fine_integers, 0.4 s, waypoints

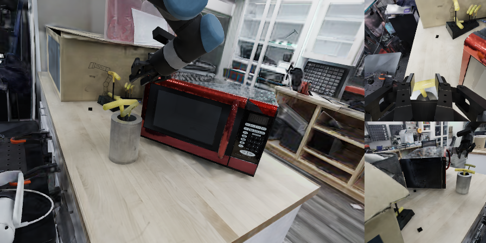R 561 33 284, -23 76 -61, 96 8 -25, 35. Camera 255 -587 439, 60 71 -37, 80 -57 19
56084,3283,28367,-16432,-15852,-5092,3506

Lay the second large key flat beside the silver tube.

55806,19639,26411,-23766,-15697,-5349,4120
